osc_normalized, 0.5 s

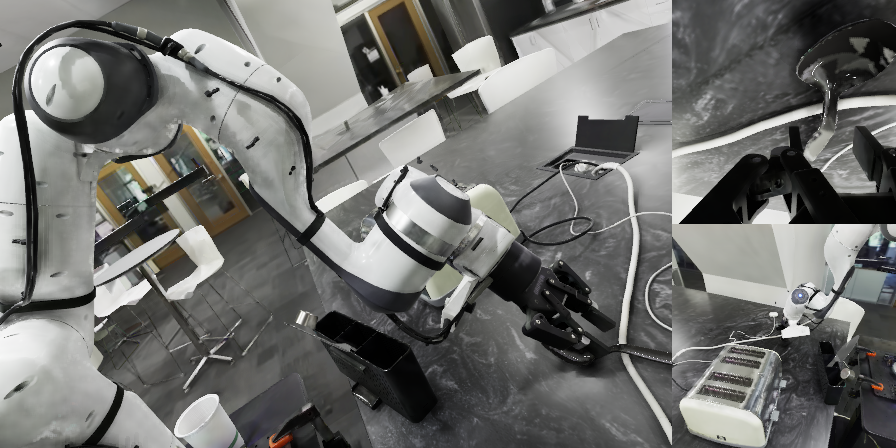R 610 -140 50, 30 -49 -82, 84 54 -1, 43. Camera 333 -548 505, 12 95 -30, 83 -26 -49

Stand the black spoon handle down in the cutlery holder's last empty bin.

[0.000, 0.005, -0.077, 0.000, 0.000, 0.000, 0.11]
